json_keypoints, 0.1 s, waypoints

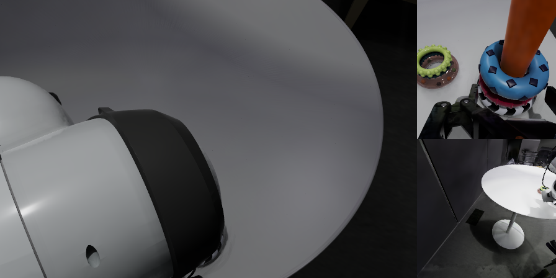R 461 -108 65, 19 -79 -58, -97 -23 0, 88. Camera 11 -14 950, 55 -19 -81, -33 -94 0
{"arm": {"points": [437.6, -12.6, 134.3, 513.1, -95.2, 64.9, 408.1, -120.4, 64.7]}}

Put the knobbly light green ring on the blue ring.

{"arm": {"points": [432.4, 17.7, 159.3, 505.1, -65.9, 90.4, 405.8, -89.9, 90.6]}}
